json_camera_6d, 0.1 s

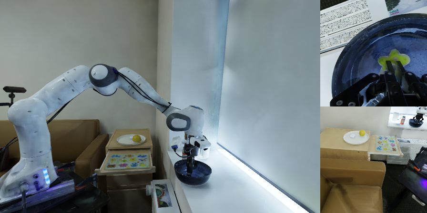R 142 344 786, -9 99 11, 22 -9 97, 11. Camera 506, 0 -99 -13
{"arm": {"position": [0.142, 0.344, 0.786], "rotation": [-0.971, -0.112, 0.212, 0.222, -0.086, 0.971], "gripper": 0.011}}

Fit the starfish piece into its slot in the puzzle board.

{"arm": {"position": [0.141, 0.340, 0.787], "rotation": [-0.971, -0.112, 0.212, 0.222, -0.086, 0.971], "gripper": 0.000}}
